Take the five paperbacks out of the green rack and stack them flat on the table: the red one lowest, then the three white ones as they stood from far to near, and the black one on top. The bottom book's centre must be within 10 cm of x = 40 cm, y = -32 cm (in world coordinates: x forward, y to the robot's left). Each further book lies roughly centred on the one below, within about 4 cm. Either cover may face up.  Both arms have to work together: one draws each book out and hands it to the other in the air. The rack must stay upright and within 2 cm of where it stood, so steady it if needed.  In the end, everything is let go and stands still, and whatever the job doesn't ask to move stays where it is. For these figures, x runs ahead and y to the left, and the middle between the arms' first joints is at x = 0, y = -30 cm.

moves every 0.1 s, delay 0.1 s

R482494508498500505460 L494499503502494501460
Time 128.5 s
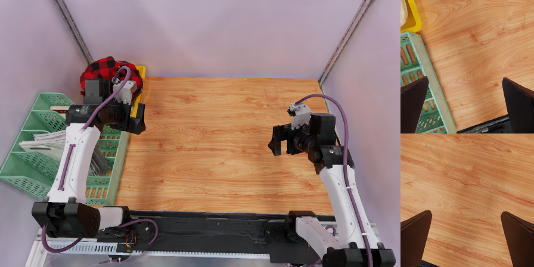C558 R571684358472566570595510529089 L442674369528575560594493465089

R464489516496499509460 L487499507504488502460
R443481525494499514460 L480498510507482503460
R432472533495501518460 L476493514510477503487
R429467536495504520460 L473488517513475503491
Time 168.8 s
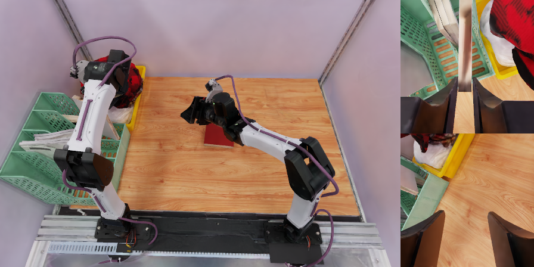C558 R485685388430532564568557546056 L413662380427562530544508589015

R478494474533513492500 L552465489509524497490
R480491472534513494500 L556473499509524495490
R480489471534514495500 L558477507508524494490
R480492472534514496500 L559482513508523493490
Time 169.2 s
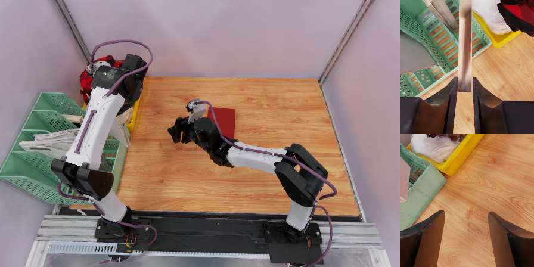C558 R474689375434521572574534558056 L429659374438565544565511575015

R480497473533514496500 L559484517507522492490
R476499482532515497500 L553488519507518492490
R473496490532515498500 L548490522507516492490
R472487513525514501500 L533487519509510493490
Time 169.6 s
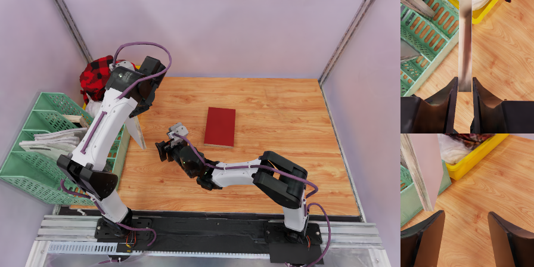C558 R462694364438506578578509562056 L445660374451571551579512560015

R471472532520512505500 L522481517512506493490
R478461542513509508500 L514476516514503494490
R485460545508508509500 L513476515513502493490
R496467534505506509500 L516480511511503491490
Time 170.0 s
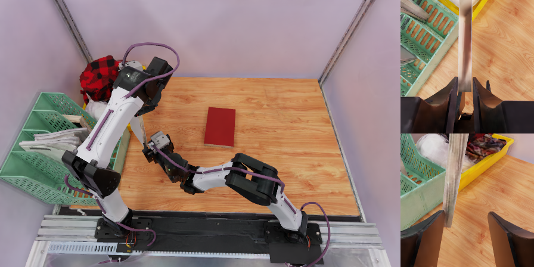C558 R451696369441495581581495559056 L447661376452569554582514556015

R502475523503505507500 L516483507508503490490
R504481512502504506500 L515489504506503491490
R502483506502503506500 L513493502504503493490
R502485504502502506500 L512494502504502494490
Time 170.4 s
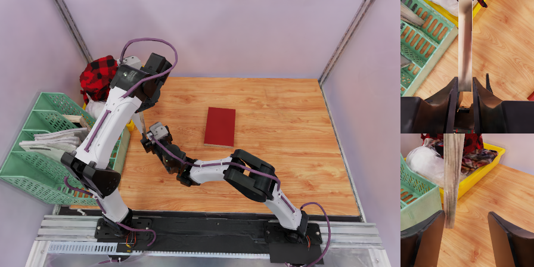C558 R450692375444492583583496556056 L448658378454567558583509556015

R501485503501502506500 L511495502504502494490
R501486503501502506500 L510495502504501495490
R502490502501502504500 L495491505506497500490
R503496502500502503500 L484489506506494504490
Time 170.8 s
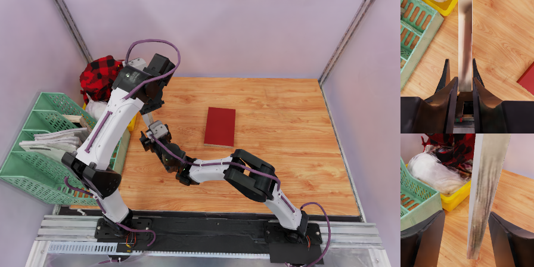C558 R449689376445489583583497555056 L456659377465573558587502550015

R503499501 L483489506506495505490
R503500501 L484490504505495506490
R503501501 L485493504504495506490
R502502501 L486495503503496506490
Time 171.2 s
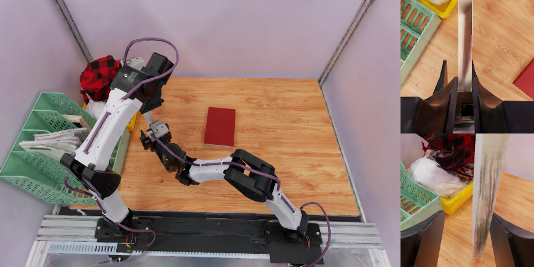C558 R450688376446488583584499555056 L455658378465572560586499551015

R502502500 L490497502502497505490
R501502500 L494499501501498504490
R501502499 L497500500
R500502499
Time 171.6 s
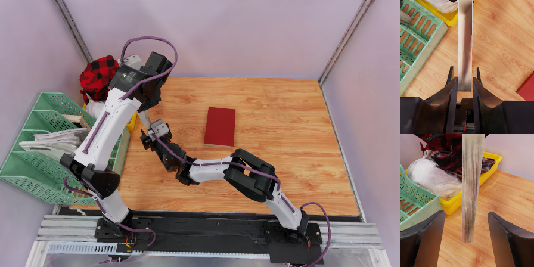C558 R450688376446488583584500554056 L452656378460568561584502554015

R500502499 L501502500
L502502499
L502502499
L502502499
L501502499
L501502500
L501502500
L501502499
R494502511500499499460 L501502500
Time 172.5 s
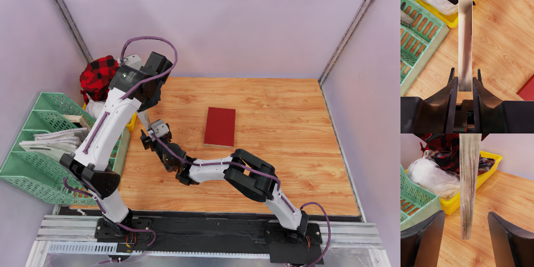C558 R450688376446488583584500554056 L452656379459568561584502554015

R487502522500499499460 L501502500
R487502521500500499460
R488504516500499499482 L501502500
R494508507499499497485 L501503498
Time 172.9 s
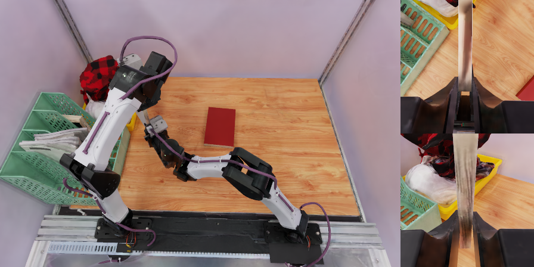C558 R448687380447486584584502553015 L451656379458566562583502555015

R496509505499499496485 L502505497497502499490
R496509505500499496485 L503505497497502499490
R496509505500499496490 L503505497497502499490
R496509505500499496490 L503504497497502499490
R497509504500500496490 L503504497497502499490
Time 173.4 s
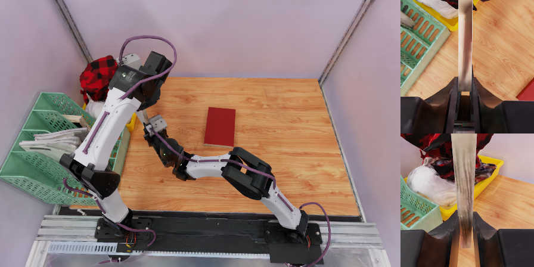C558 R447686381447486583584503554015 L451655379457566562583502556015

R499509504499500495490 L505505497497502498490
R501509503499500495490 L506505496497503498490
R502509503499500495490 L506505497497503498490
R501509502499500495490 L505505496497503499490
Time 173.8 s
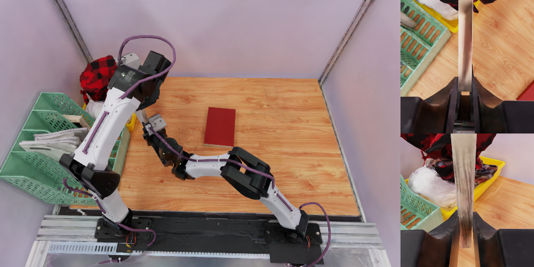C558 R446686381446485583584503555015 L450655380456566562583502556015

R501509501499500495490 L505505496497503499490
R501509501499500495490 L505505496497502499490
R501510501499500495490 L505505496497502499490
R501509501499500496490 L505505495497502499490
R501509501499500496490 L505505496497502499490
R501509501499500495490 L505505496497502499518
R501509501499500495490 L505505496497502499518
R501509501499500496490 L505504496497502499516
R499491496502500504490 L498500501
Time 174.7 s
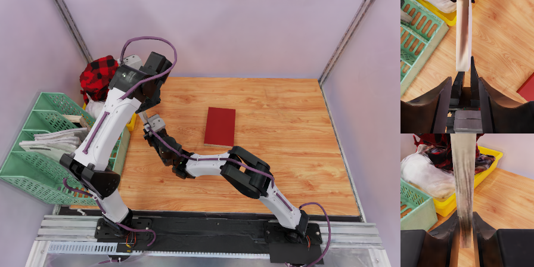C558 R448695383446495584584495553015 L453657378461569560585502553031

R495466491505499512490 L492498505502497502500
R495454491507499516490 L492497506503497502500
R496454493507499516490 L493497505503497502500
R497455494506499516490 L500485497506498504500
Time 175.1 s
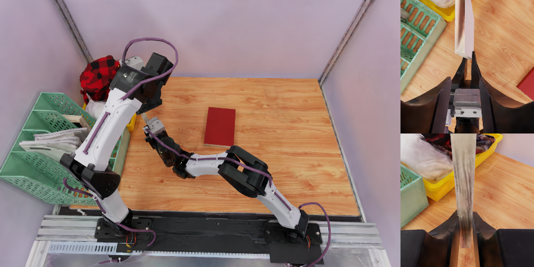C558 R449700384446501584584491553015 L454657377462571560585502552032

R498458495506499515490 L506474489509499506500
R500462497505500513490 L506464481515499506500
R501469499504500511490 L505459477519500506500
R517478498496499510490 L483471483519494504500
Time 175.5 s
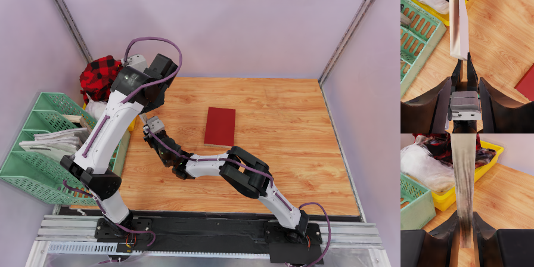C558 R447693383446493584584495554015 L457651374461564566586501550032

R532488497488498510490 L463478489519488502500
R544496500480496508490 L449492500515482500500
R545495505476495509490 L447499511513479497500
R543500515473495507490 L449508519510478496500
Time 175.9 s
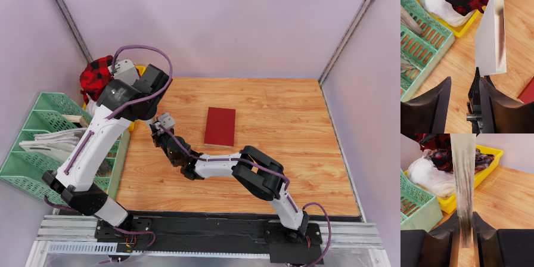C558 R455685379444493583582509556015 L447647369454554570582497557032

R541511519471495505490 L453514522507479495500
R536525518469493502490 L456516522505480494500
R533535515467491500490 L457515521505481493500
R532540514466490499490 L460518520504483492500
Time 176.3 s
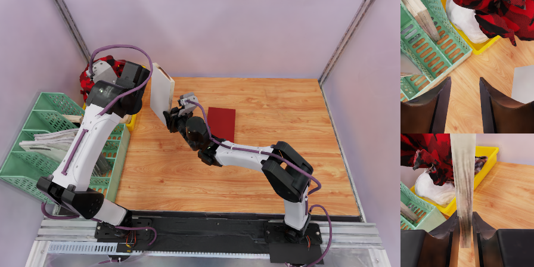C558 R469675386442501582578532554015 L430652374439553559567494574032

R532539514466489499490 L463522521502484492500
R533536514466489501490 L466524522501486491500
R533531513467490503490 L467526523501486492500
R533525512468490505490 L468528523500487492500
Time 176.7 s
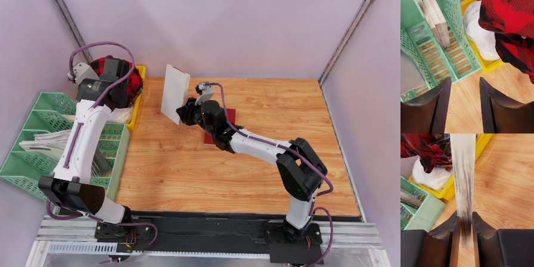C558 R481681392437520575573548549015 L415657378432556547551490585032

R532518511469490507490 L469527521500487492500
R532513508471489509490 L471525521501488492500
R532513506471489510490 L472524520501488492500
R534518501471489510490 L473520520502489493500
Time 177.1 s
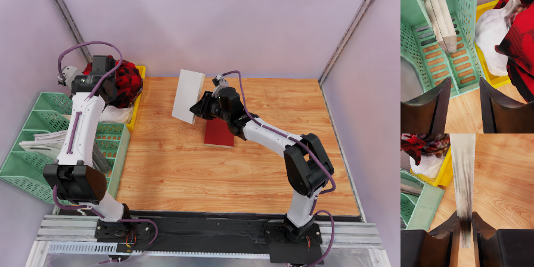C558 R493685397431533564566565537015 L404665382429561535538492592032

R535523498470489510490 L474517520503489494500
R536529494470489510490 L476513520504490494500
R536533491469489511490 L478510519505491495500
R537541487468489511490 L481507517505492495500
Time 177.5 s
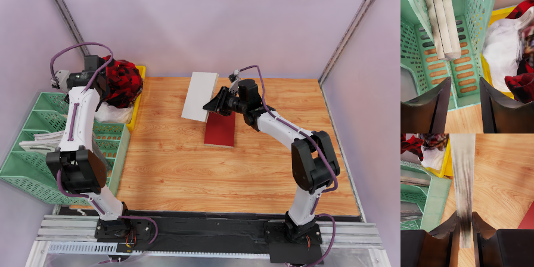C558 R506686398424537553556579526015 L395672385428565524527493596032

R538551484466489511490 L484506515505493496500
R538564480464489510490 L490502513505496497500
R539573476462489510490 L496500511505497497500
R531573475465490509490 L499497510505499498500
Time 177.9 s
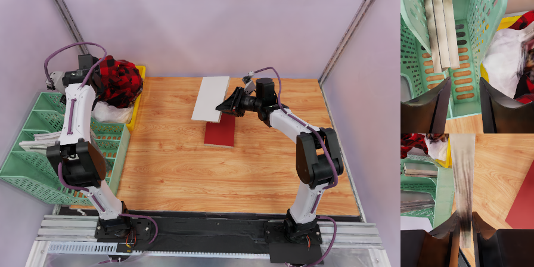C558 R518691399417536543546588514015 L391675387428566520521493598032

R524569475470490508490 L499497510505499498500
R512559478476491507490 L499498509504499498500
R505552480482492506490 L499498509504499498500
R501545483486493505490 L499498507504499498500
